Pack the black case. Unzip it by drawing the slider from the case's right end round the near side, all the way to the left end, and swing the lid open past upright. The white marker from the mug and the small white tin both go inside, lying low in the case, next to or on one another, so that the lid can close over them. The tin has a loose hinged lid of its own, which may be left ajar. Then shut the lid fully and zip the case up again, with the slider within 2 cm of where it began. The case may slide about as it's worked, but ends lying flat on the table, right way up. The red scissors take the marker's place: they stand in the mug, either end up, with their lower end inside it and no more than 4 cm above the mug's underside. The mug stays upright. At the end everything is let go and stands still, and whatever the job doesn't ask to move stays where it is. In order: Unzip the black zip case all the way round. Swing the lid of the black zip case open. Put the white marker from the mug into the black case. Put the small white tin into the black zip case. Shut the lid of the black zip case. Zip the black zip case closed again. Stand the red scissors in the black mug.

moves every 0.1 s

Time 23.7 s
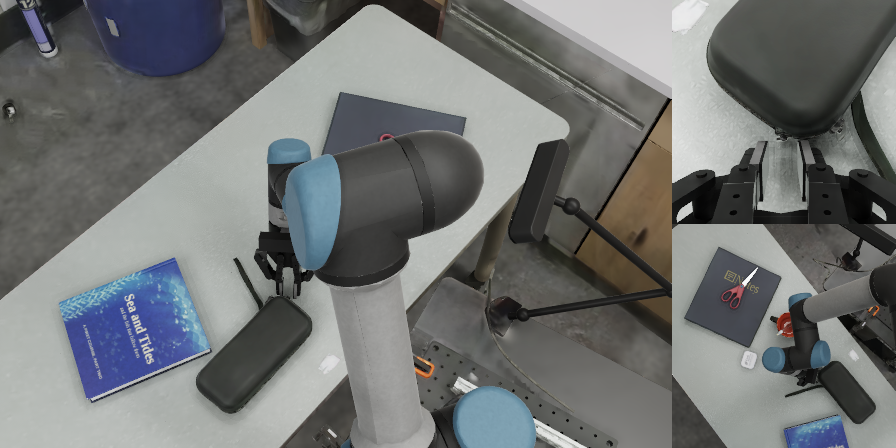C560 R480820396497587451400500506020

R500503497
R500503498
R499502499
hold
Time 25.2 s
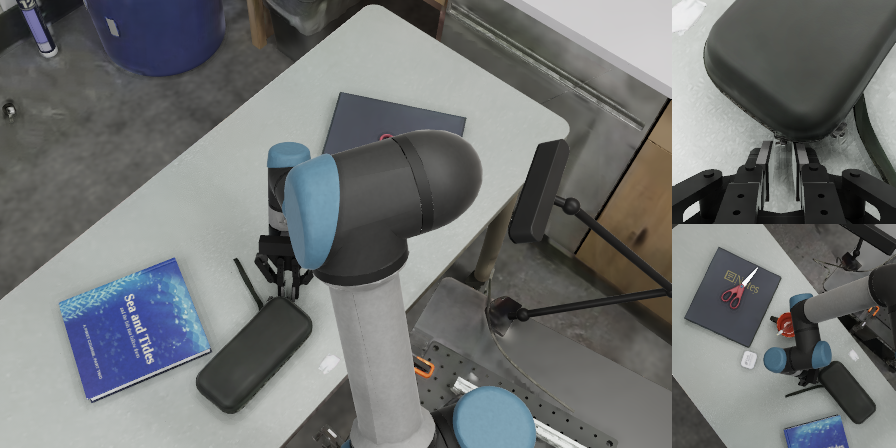C560 R480821395497587451400500506014

hold
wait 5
R500500500500500500486
R500500500500500500486
R500500500500500500487
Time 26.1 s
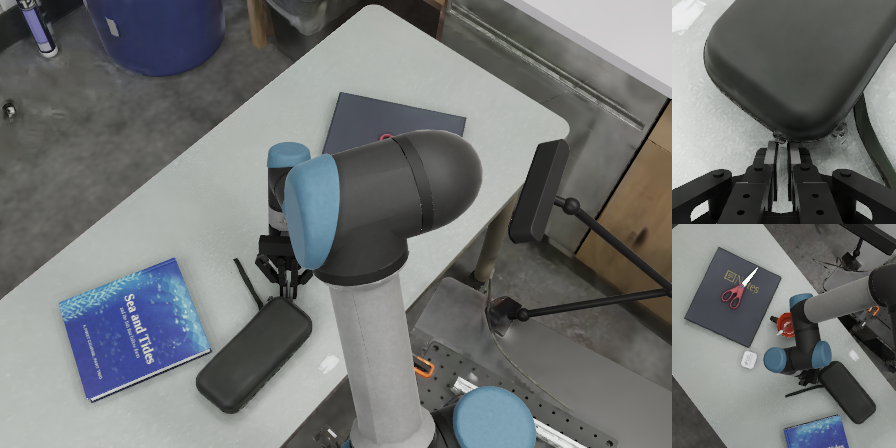C560 R480821395497587451400500506006

R500500500500500500494
R500500500500500500494
R500500500500500500494
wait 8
R500500500503507502494
R501499501507513505494
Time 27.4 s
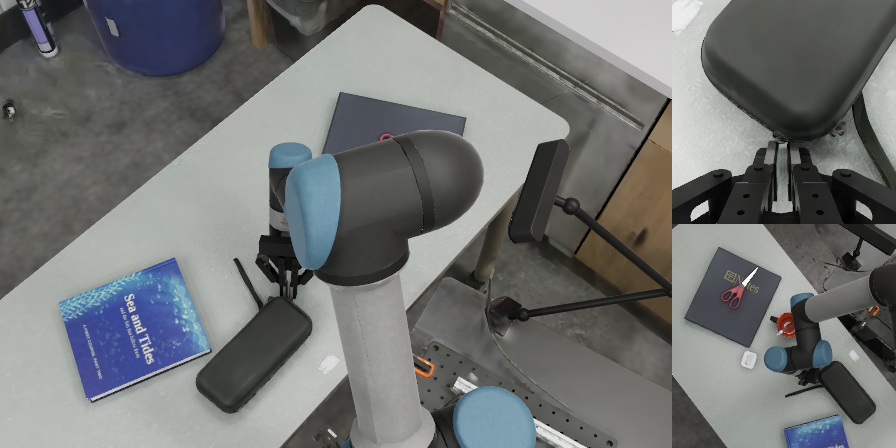C560 R480821395493588453401498510006

R501499500509518506494
R501499500510517506494
R501499501510517505494
R502498501510517505494
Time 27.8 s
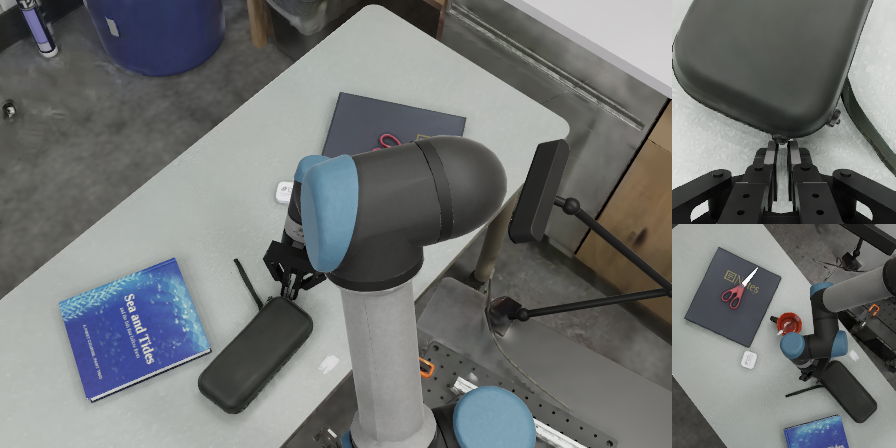C560 R480821396478592467406488531006

R502498500510518504494
R502498500511518503494
R502498501511518502494
R502498501511517502494
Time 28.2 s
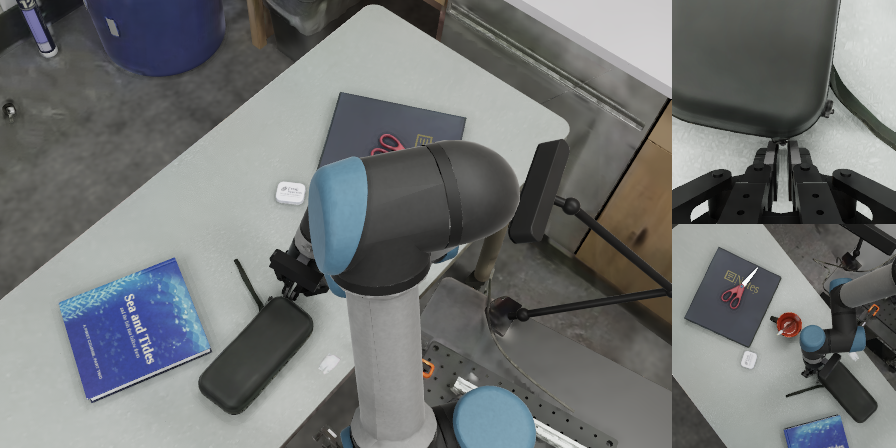C560 R480821396469594486415479549006

R502498500511517502494
R503498500512517501494
R502499500507511501494
R502500501503505500494
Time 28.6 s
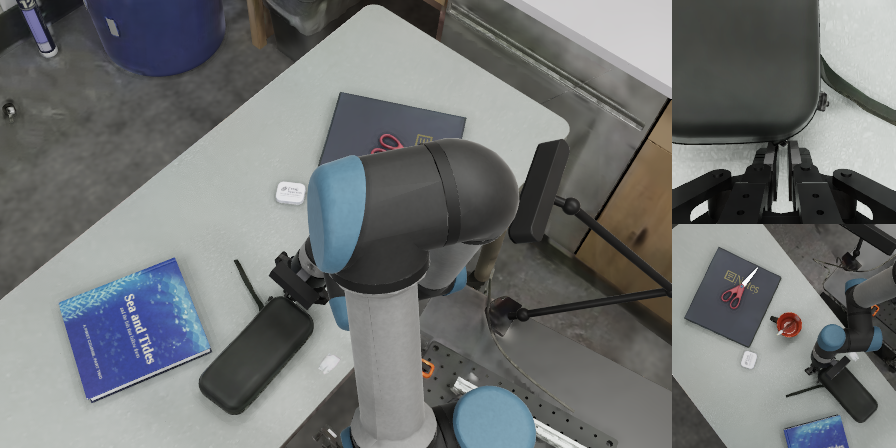C560 R481820396466594503425471560006

R500500501500500500514
R501500501500500500508
R500500501500500500508
hold
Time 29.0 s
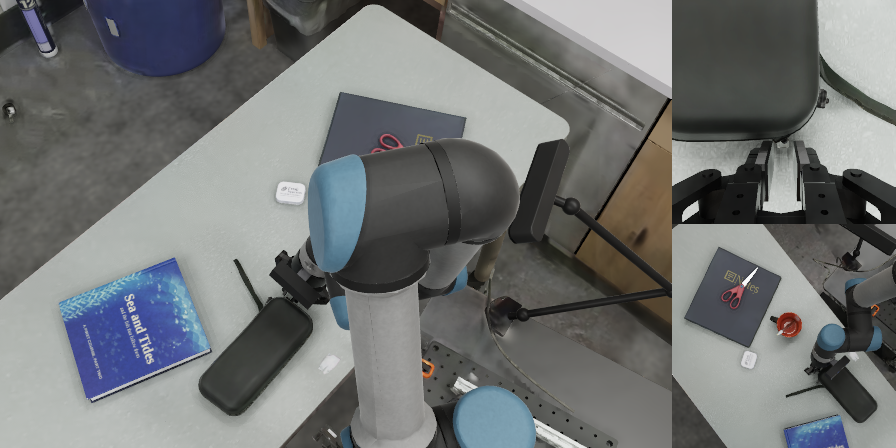C560 R481820396466594503425471560015

hold
hold
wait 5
R500501500498494497505
R500501500495487494505
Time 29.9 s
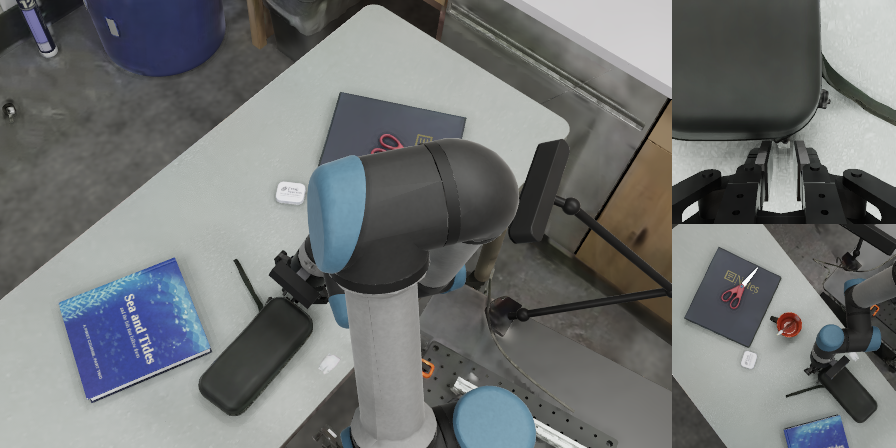C560 R481821396468595500422474557017

R499500501496488494505
R499499501496487494500
R498500501495486493500
R498499501496487494500
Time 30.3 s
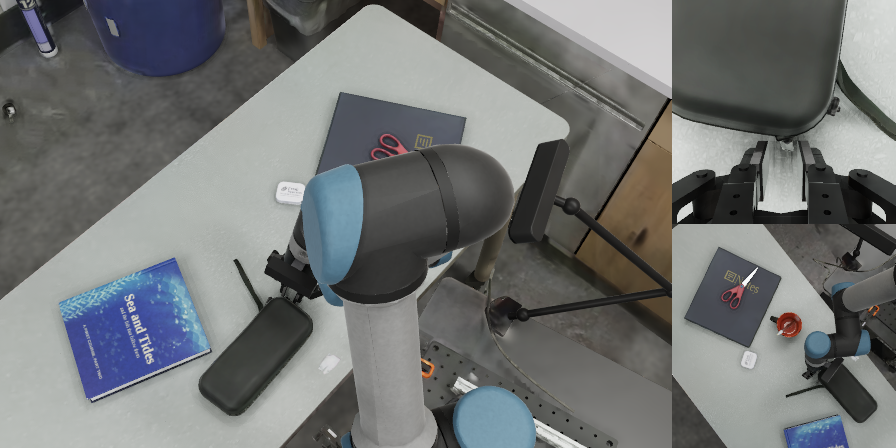C560 R481821396477597488412485544020

R498499501496488494500
R499500499495486493500
R498500500493481491500
R498501499493480491500
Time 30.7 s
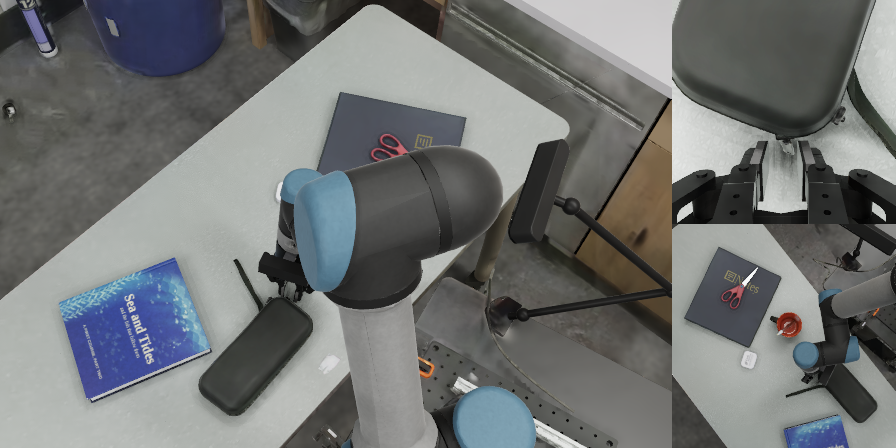C560 R481821396490597478404496527020

R498500500495487495500
R499500500498495498500
hold
hold
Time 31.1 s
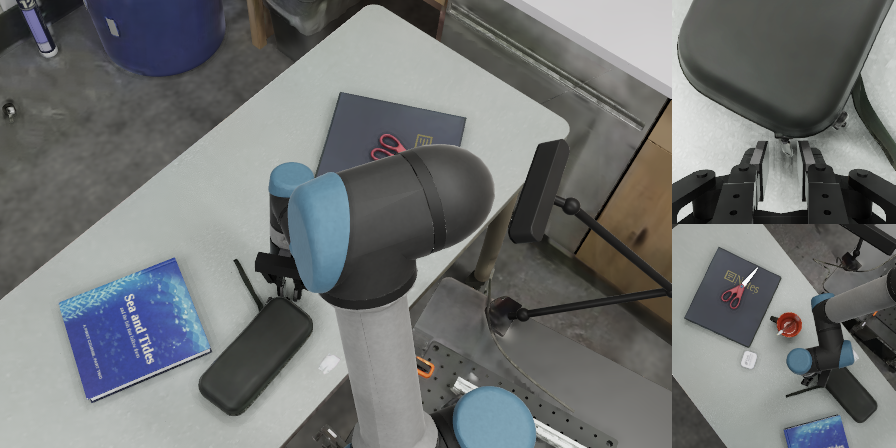C560 R480821396495597475402500520020

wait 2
R499500499
R498500498
R498500498
hold
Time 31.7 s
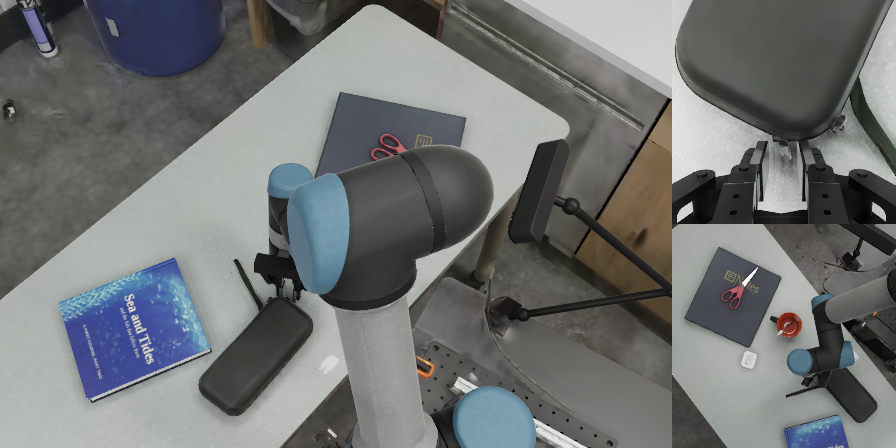C560 R480821396495597475402500520020

hold
hold
hold
R500500500500500500480
R500499500500500500480
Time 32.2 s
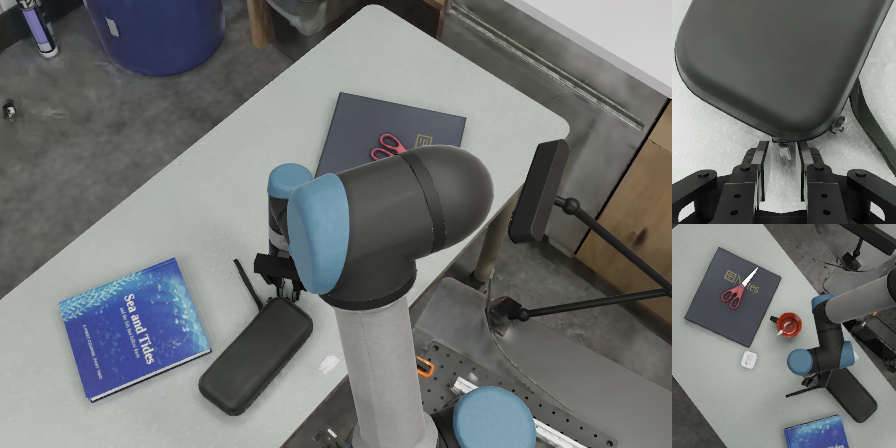C560 R480821395495597475402500520012

R500499500500500500482
R500500500500500500494
R500500500500500500493
R500500500500500500493
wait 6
R500499501507499498493
R500498503514498497493
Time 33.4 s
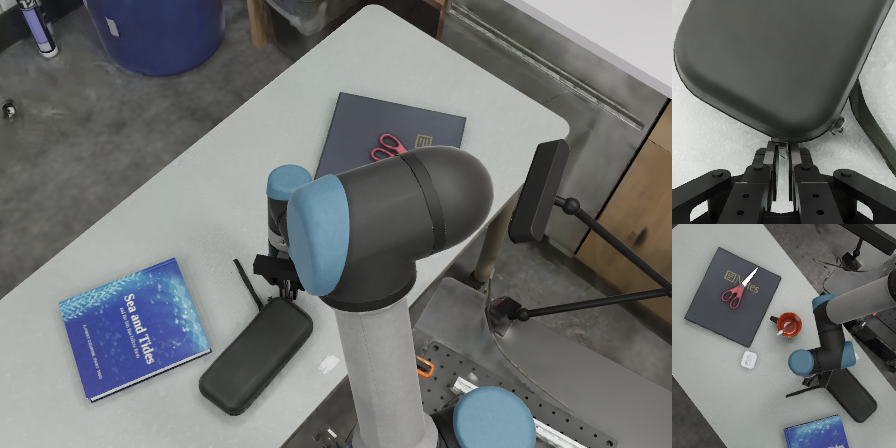C560 R480821396496598479402500519007

R500497503520497496493
R500497503521496496493
R500497502514497498493
R500498501506499499493
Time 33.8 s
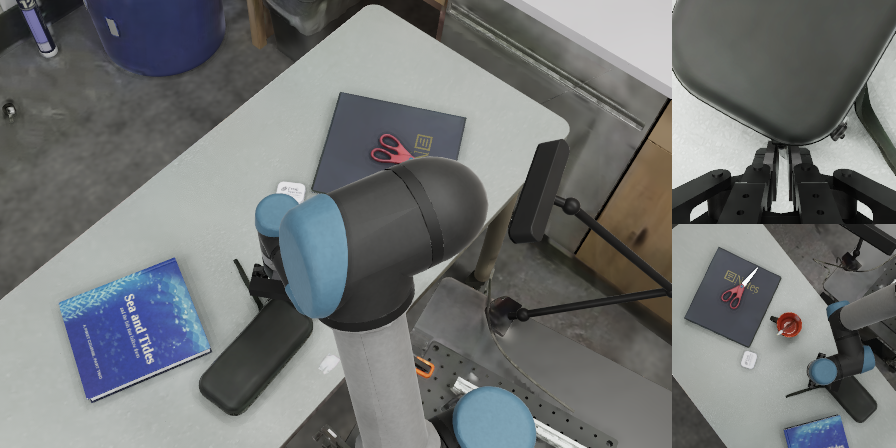C560 R480821396500600500401500515007

hold
hold
hold
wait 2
R501500502500499500493
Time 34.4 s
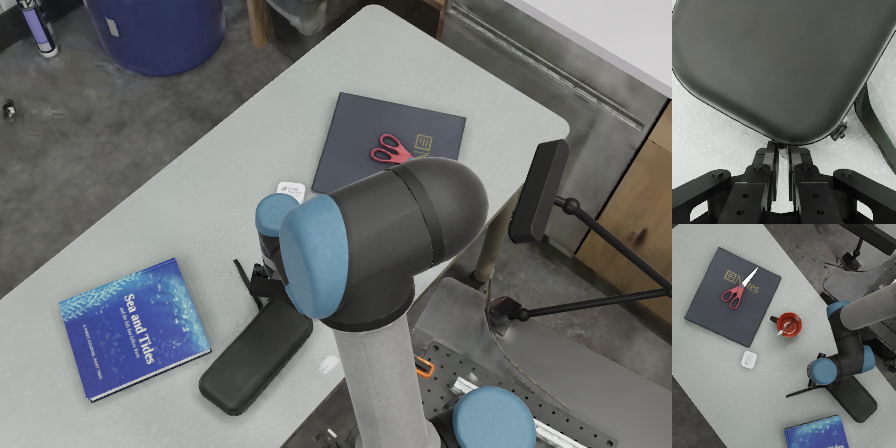C560 R480820396500600500401500516007

R501502502500498500493
R503502501500502500493
R504502499500508500493
R507501497500515500493
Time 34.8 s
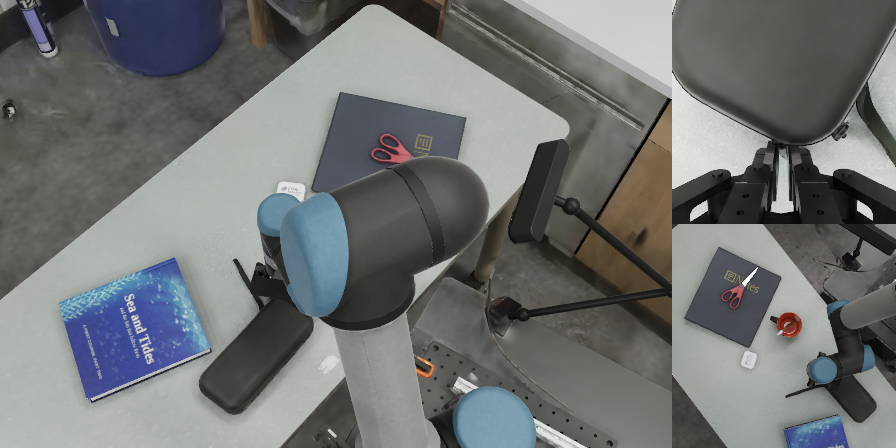C560 R481821396500600500402500521007

R509501496500518500493
R511501493500513500493
R512501492500505500493
R512501491
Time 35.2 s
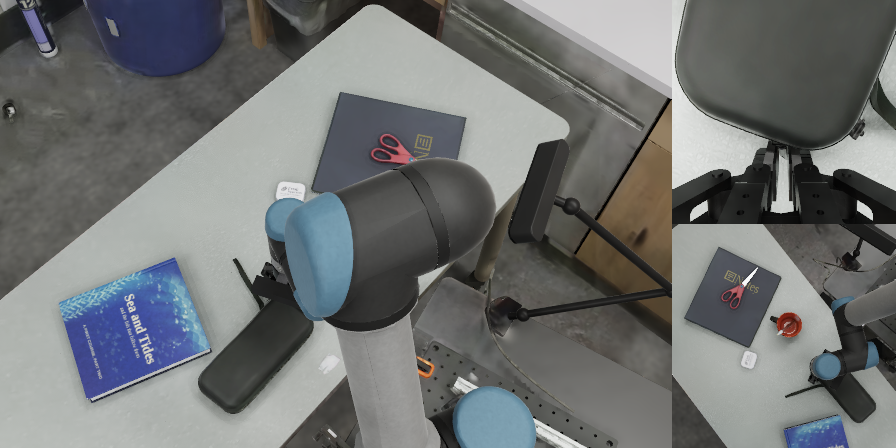C560 R484821395500600501406499533007

R512501491
R512501491
R512501491
R512501491
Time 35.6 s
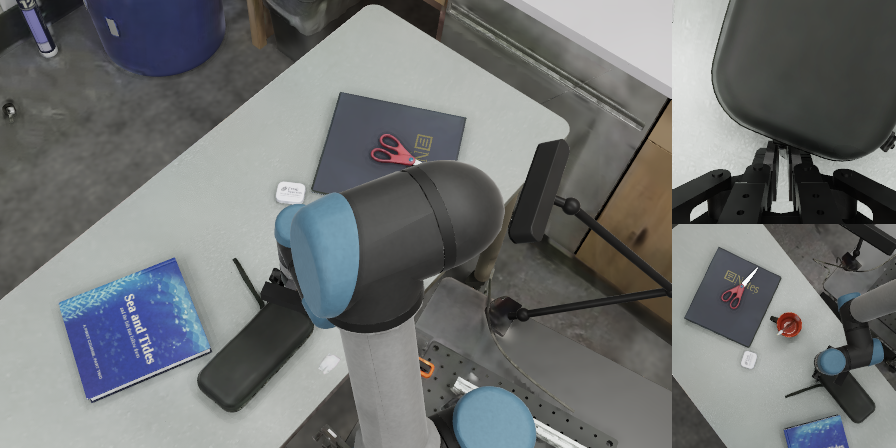C560 R488821391500600501406499533007

R512501491
R513501491499507500493
R513501491499513500493
R511501491499519500493
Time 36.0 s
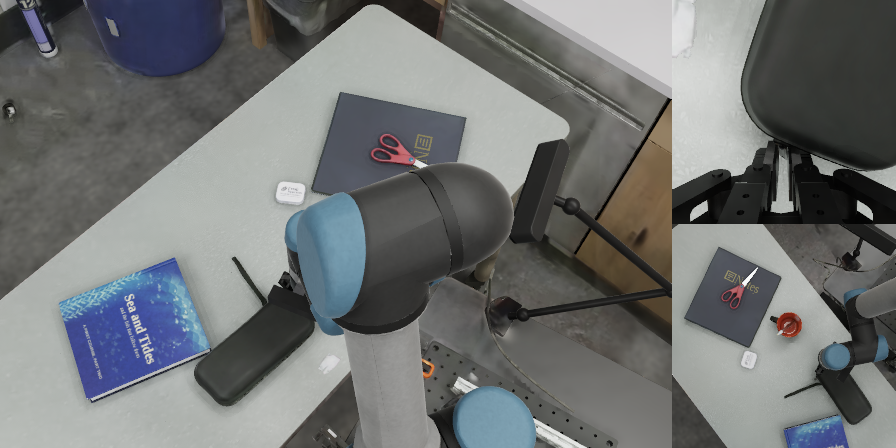C560 R492821388500600500409499542007

R509501491500520500493
R507501491500522500493
R507501491500522500493
R506501491499522500493
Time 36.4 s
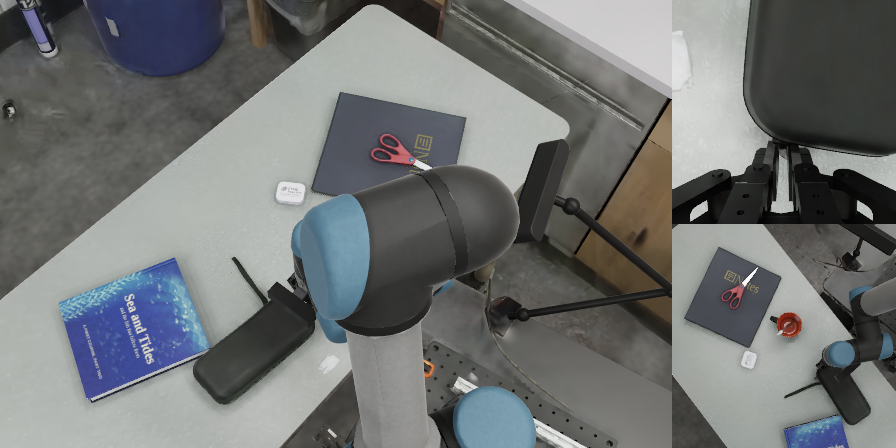C560 R495821386500600501424499565007

R506501490499522500493
R504501490499522500493
R504501490500522500493
R503501490500522500493
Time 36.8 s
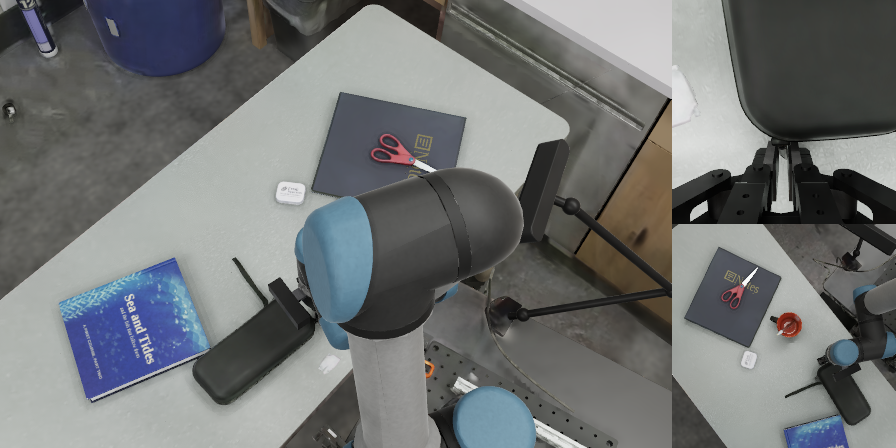C560 R496821383500600501444499583007

R503501489500522500493
R501501488499522500493
R501501488499522500493
R500501488499522500493
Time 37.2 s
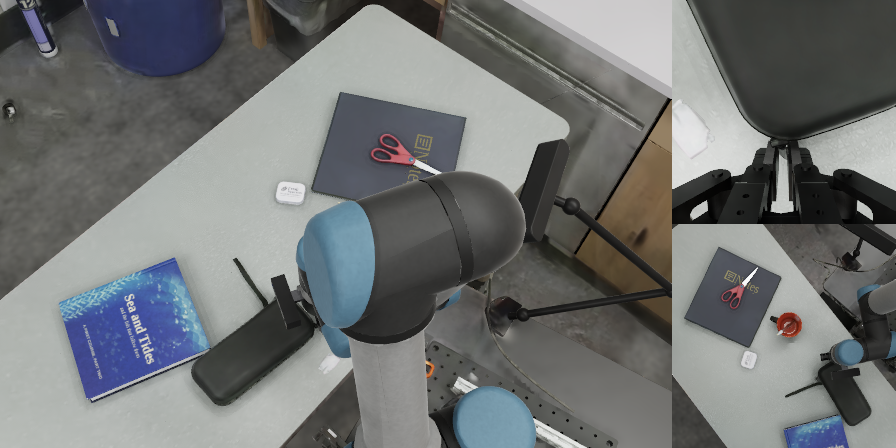C560 R497821380500600501470499595007

R499501489499521500493
R499501492500514500493
R498501493500513501493
R499501493500513501493
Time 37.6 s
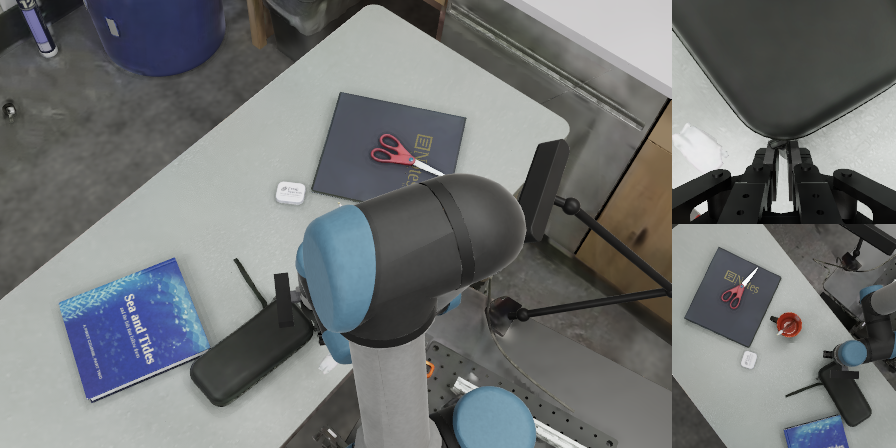C560 R497821378500600501489499599007

R498501493499514500493
R498501493499513500493
R498501493499513500493
R498501493500513501493
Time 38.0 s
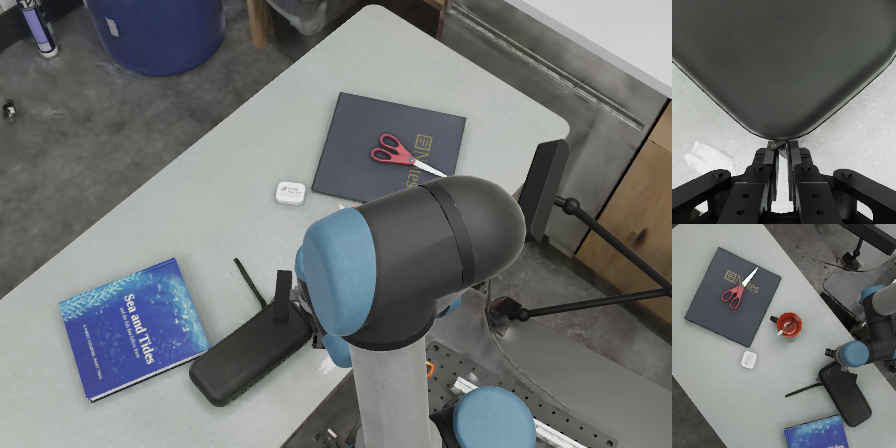C560 R496821376500600501507499600007

R498501494500509500493
R498501495499508500493
R498501495499508500493
R498501495499510500493
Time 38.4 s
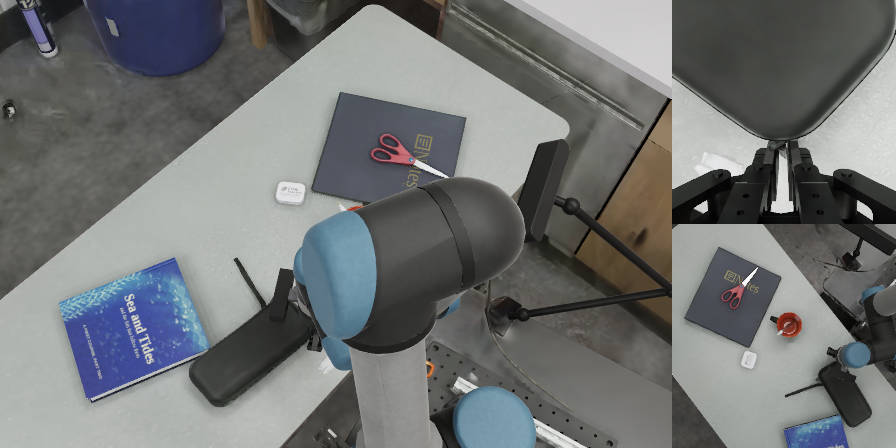C560 R496821375500600501518499598007

R498501495500509500493
R498501496499507500493
R497501496500505501493
R497501496499504501493
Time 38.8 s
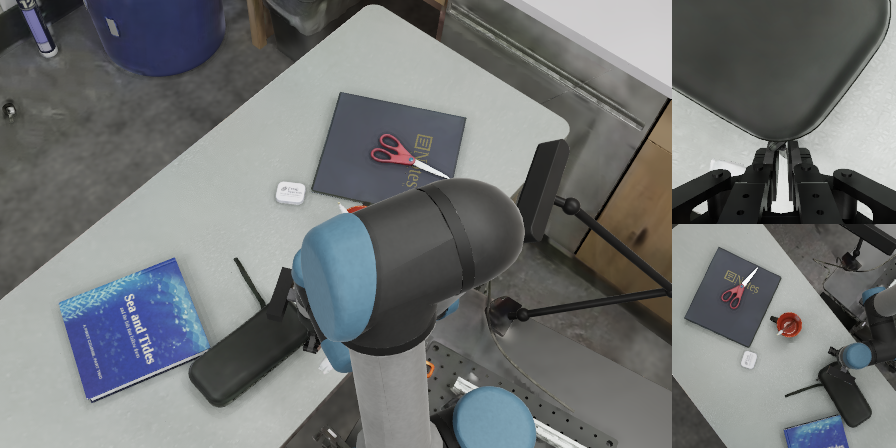C560 R495821374500600501527499596007

R497501496500504501493
R498501496499504500493
R498501496500504500493
R498501496499504500493
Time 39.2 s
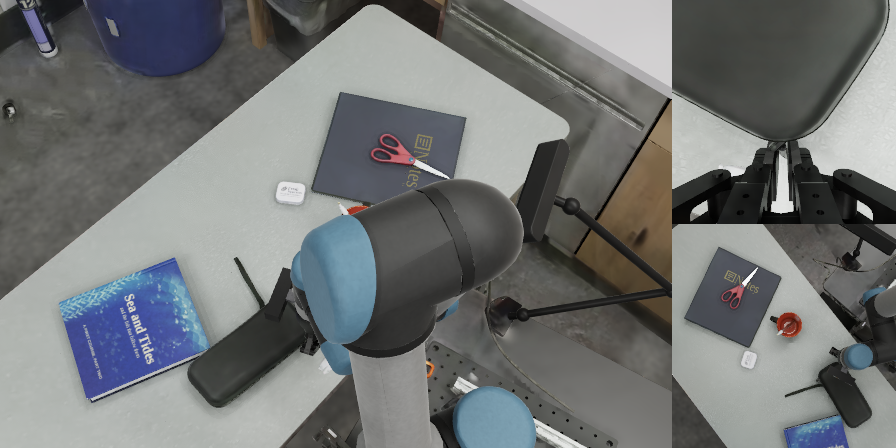C560 R495821373500600501532499595007

R498501497500504500493
R498501496499505500493
R498501497500504500493
R499501497
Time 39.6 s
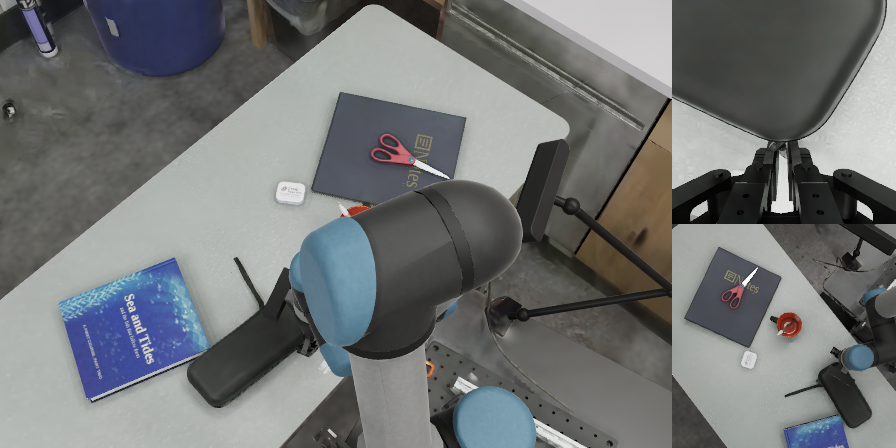C560 R494821372500600501537499593007

hold
R500501498
R500501498
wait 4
R501502499499498500493
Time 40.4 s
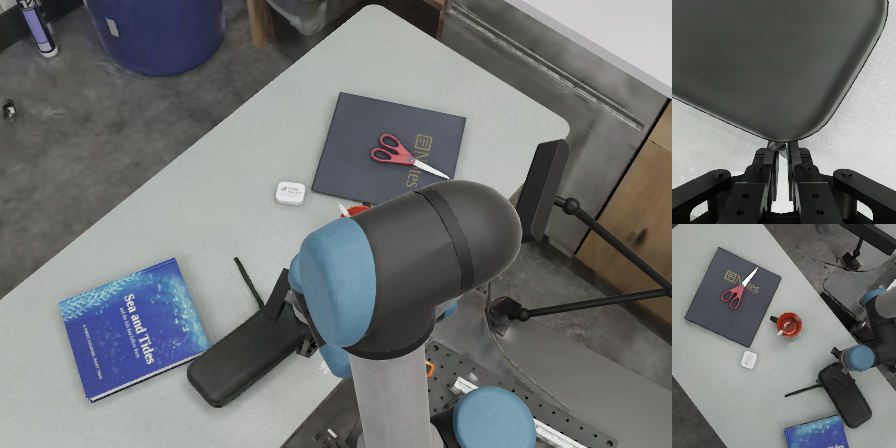C560 R494821372500600501537499593007

R501502499499496500493
R500502498500490500493
R499501498500486500493
R498501497500490500493
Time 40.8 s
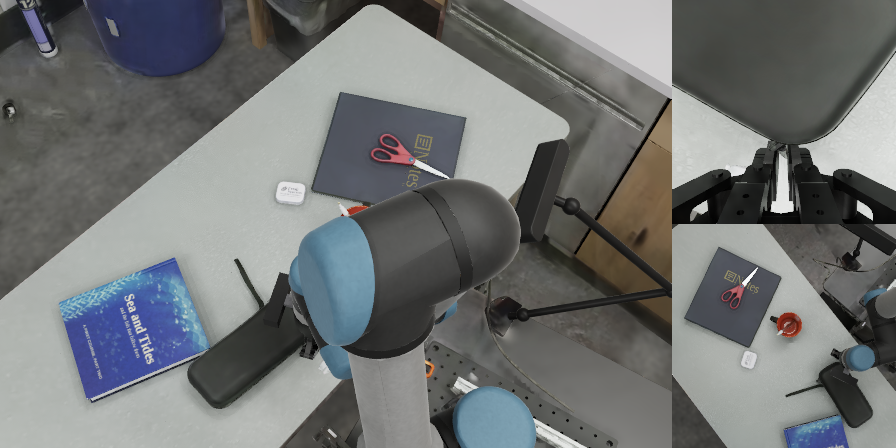C560 R494821371500600501525499597007

R498501496499497500493
R496501495500509500493
R496501494500515500493
R496500494500520500493
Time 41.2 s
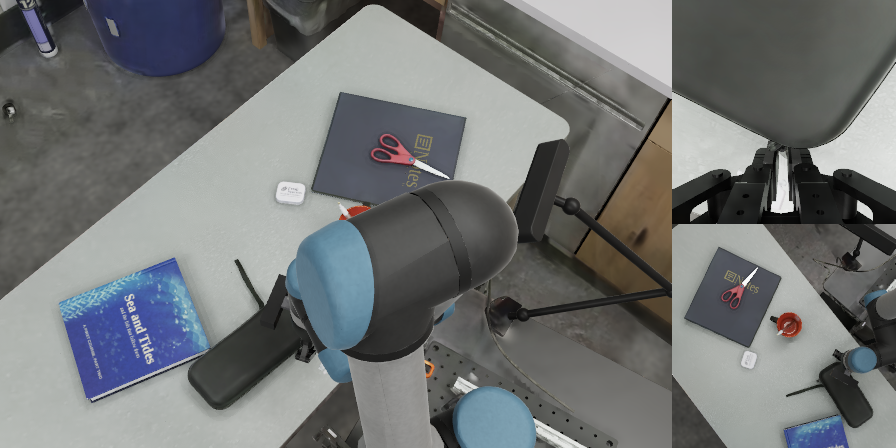C560 R493821369500600501535499594007

R496500495500520500493
R500500500500500500493
R500500500
R503496501500490500493
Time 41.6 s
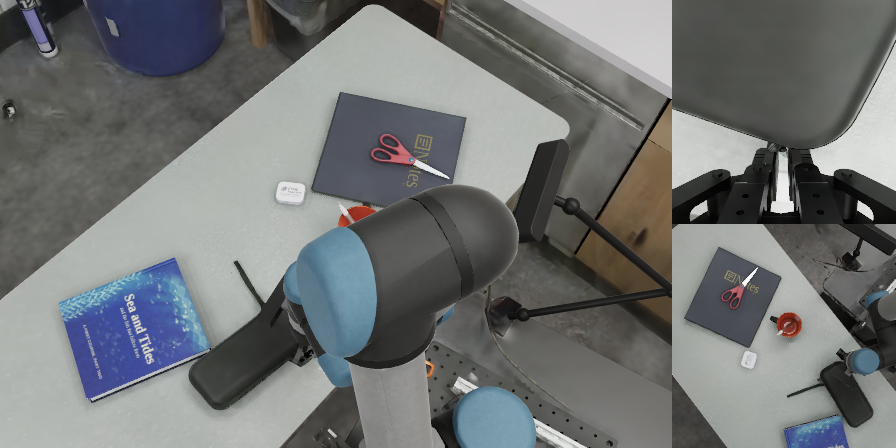C560 R492821367500600500547500589007

R506498508501488500493
R506498508501491500493
R503499505
R500499502
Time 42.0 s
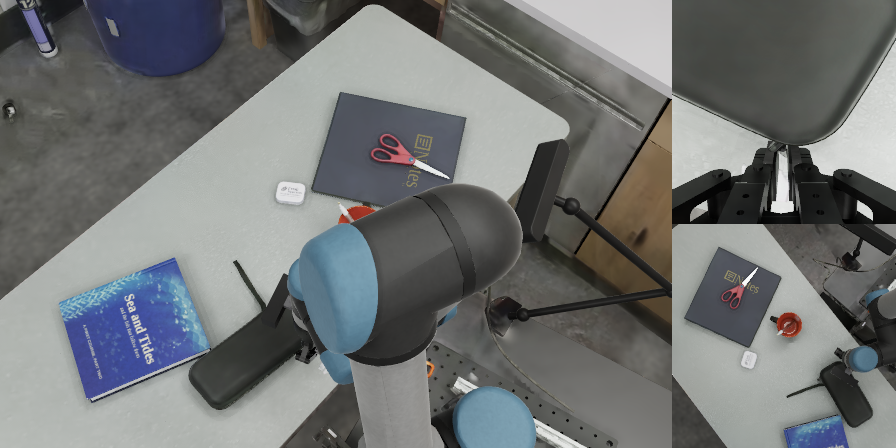C560 R494821369500600500538500592007

R500499502
R500499502
R500499502
R500499502
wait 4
R500500500
R500501499499499501493
R501501499
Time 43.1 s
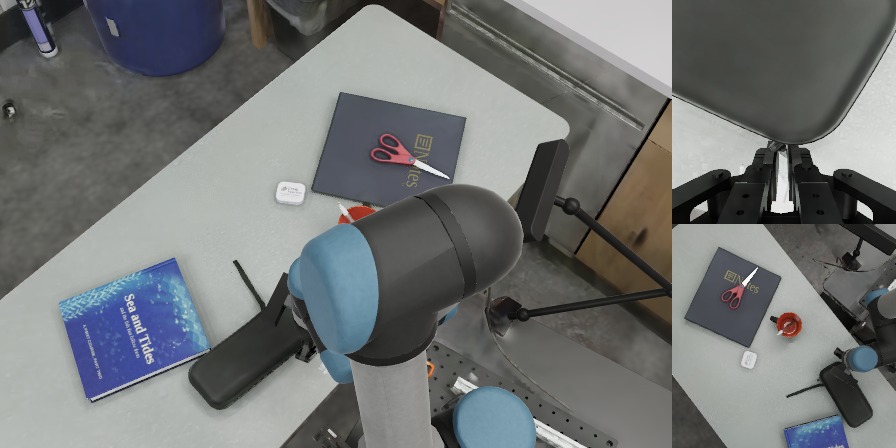C560 R494821369500600500538500593007

R501502498
R500502497500503500493
R499502496500507500493
R497501494500514500493
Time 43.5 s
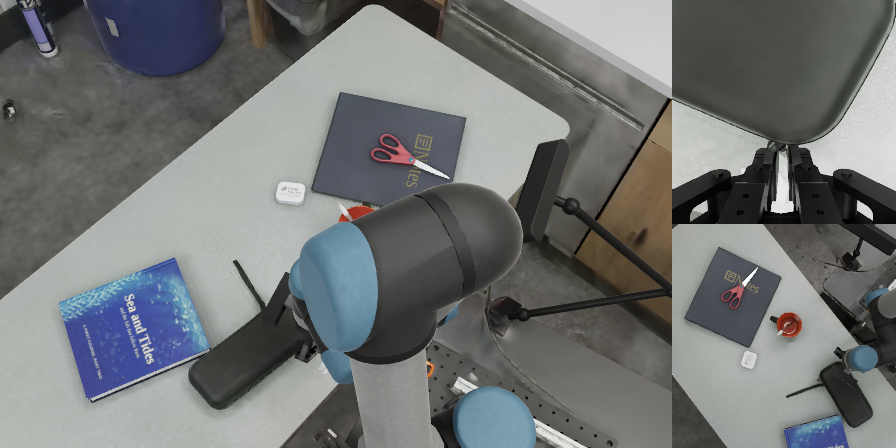C560 R494821369499600501543500590007

R496502492499518500493
R493502490499517500493
R492502489499513500493
R493501491499508500493
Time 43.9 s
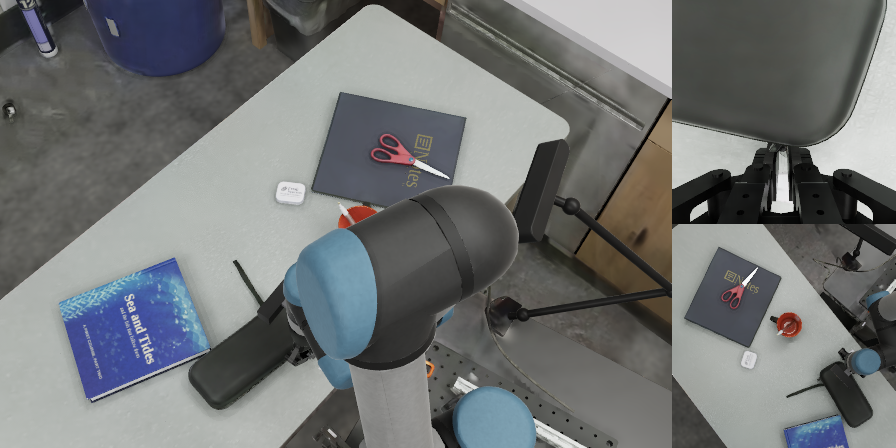C560 R491821366499600500559500580007

R494501492499504500493
R493501493
R493501493
R493501493
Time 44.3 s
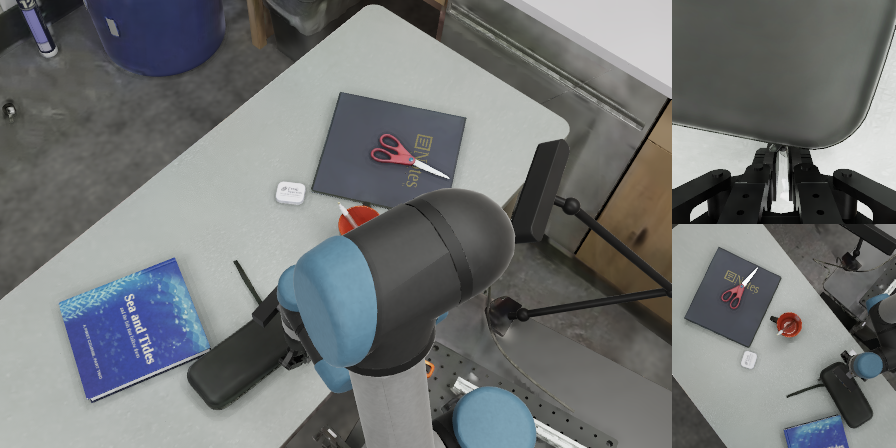C560 R489821364499600500561500579007

R494502493
R494502493
R495502494
R495501495
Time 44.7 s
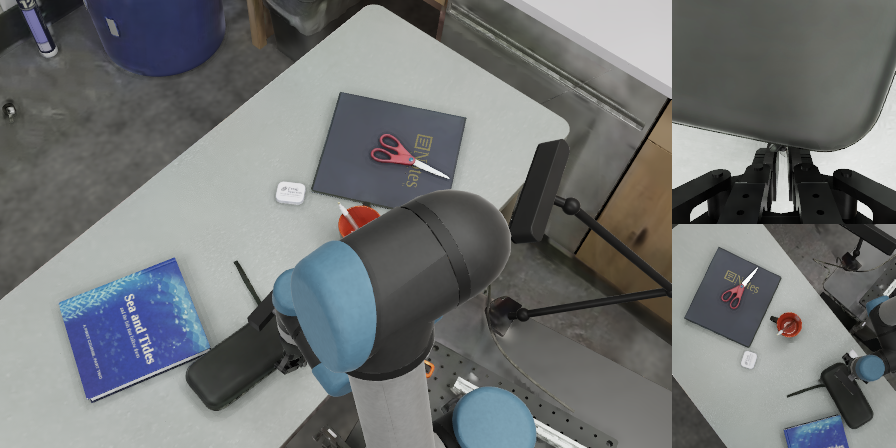C560 R488821363499600500561500579007

R495501495
R496501495
R496501495
R497502496
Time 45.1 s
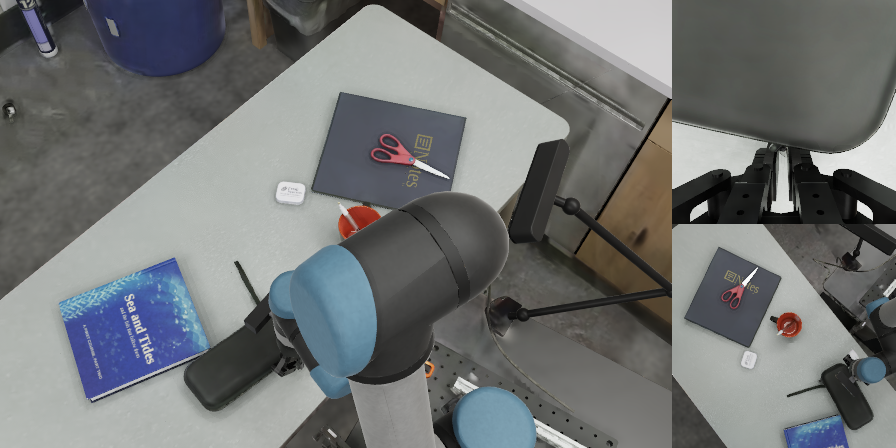C560 R486821362499600500561500579007

R497502496
R498501496
R497501496
R497501496
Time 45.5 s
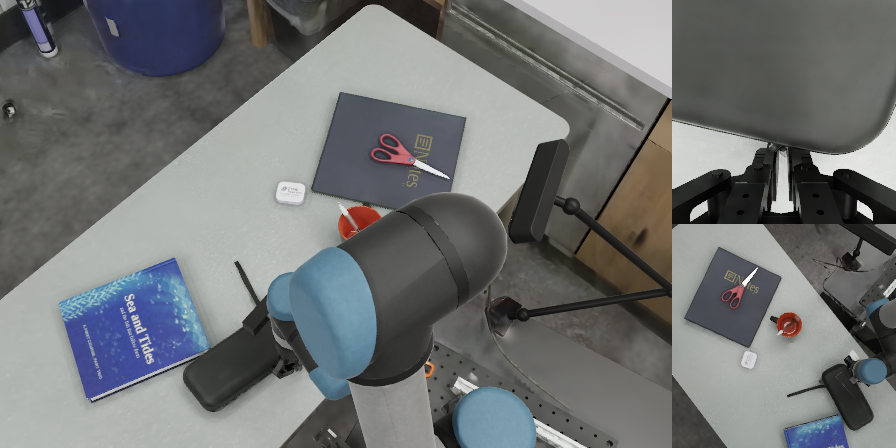C560 R486821361499600500561500579007

R497501497
R497501497
R497501497
R497501496
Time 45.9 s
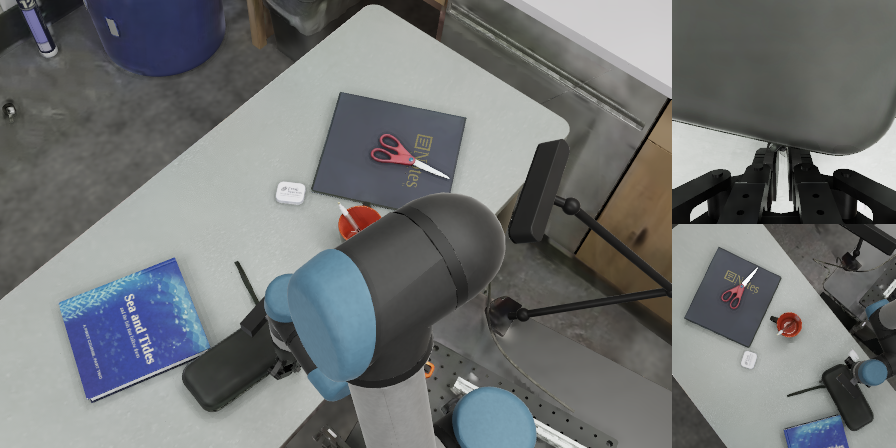C560 R485821360499600500561500579007

R497501496
R497501496
R497501497
R498501497
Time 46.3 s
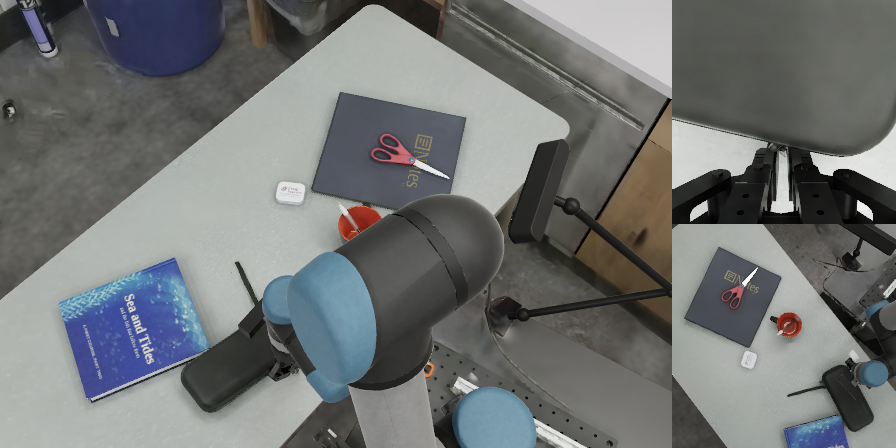C560 R484821360499600500561500579007

R499501497
R499502497
R499502498
R499501498
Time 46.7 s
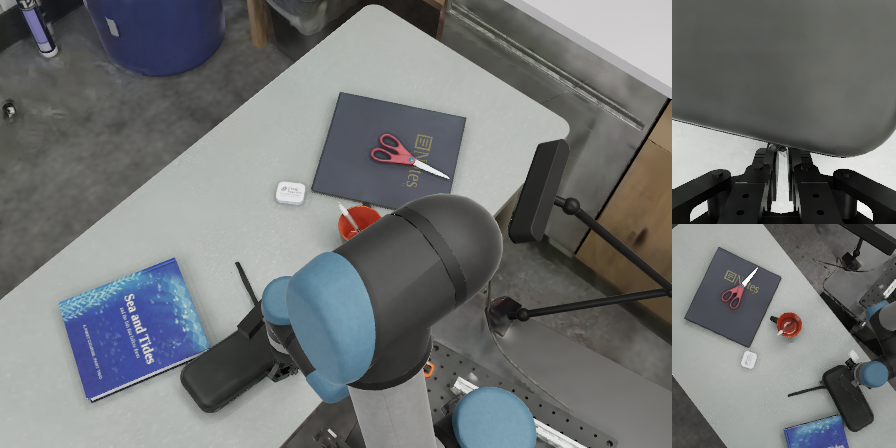C560 R484821359499600500561500579007

R500500500
R500500500
hold
hold
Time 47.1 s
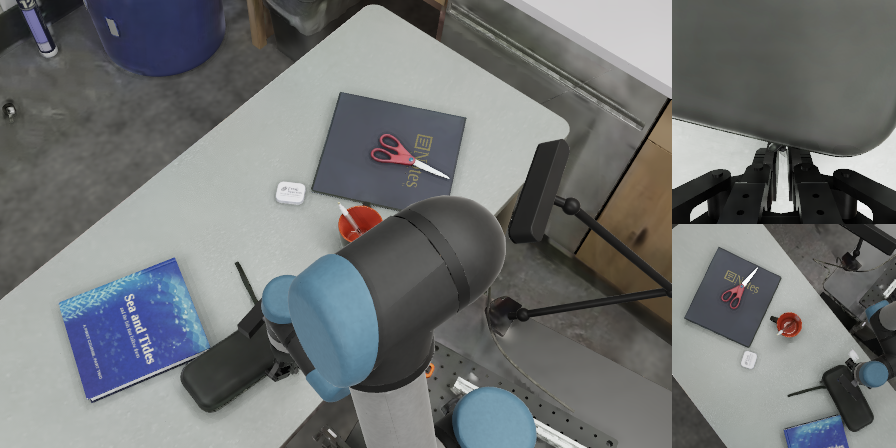C560 R484821359499600500561501579007

hold
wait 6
R500499499496502493493
R501498499491505487493
R501497499487506483493
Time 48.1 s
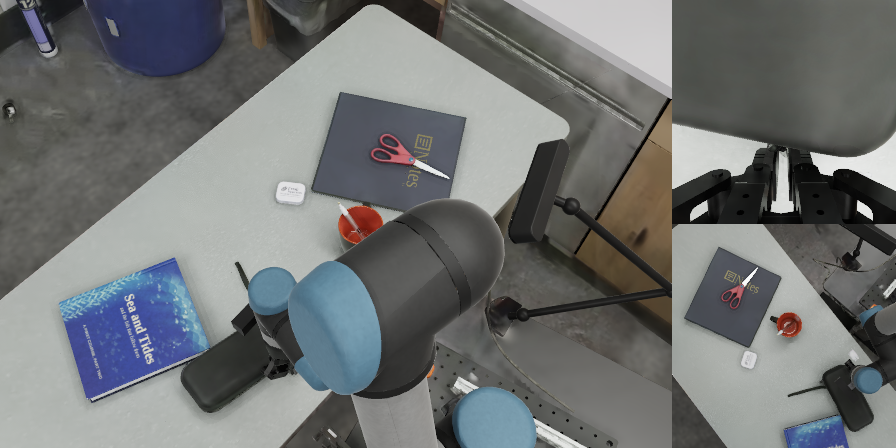C560 R484820359509599492564500577007

R501497499486506483493
R500498498491503489493
R501500499496502495493
R501501499500500500514
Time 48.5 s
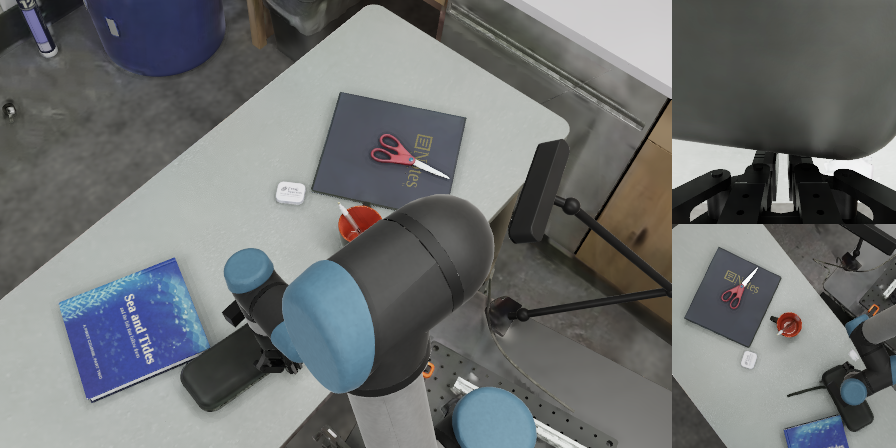C560 R484820359520596482567500574007

R501501499500500500508
R501501498500500500508
hold
hold
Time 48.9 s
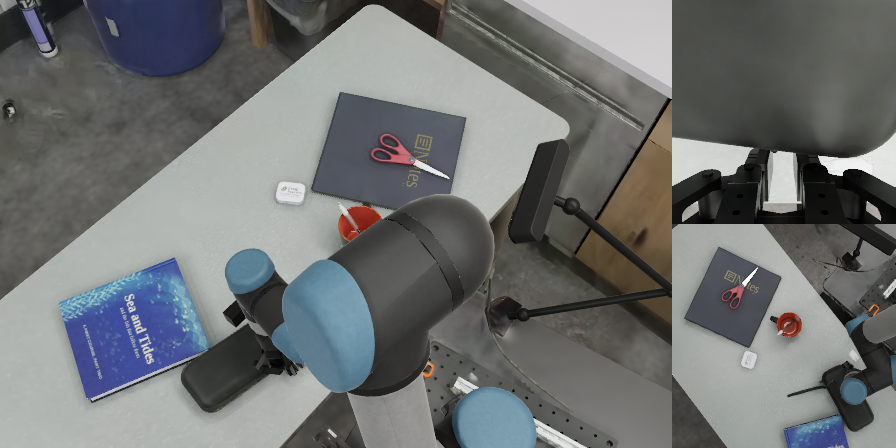C560 R484820359520596482567500574015

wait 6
R500500500505500505500
R500501500509500510500
R500500500509500510500
R500500500509500510500
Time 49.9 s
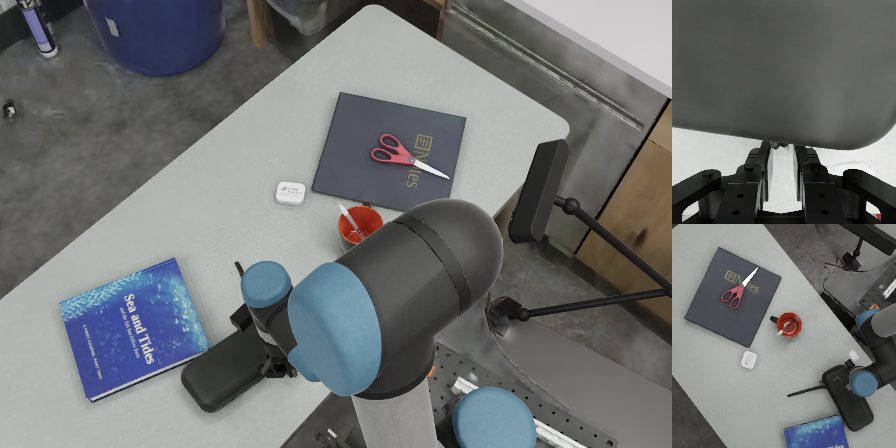C560 R484820358510599491567500574015

R500500501510500511500
R501501500510500511500
R500500501506500506500
hold
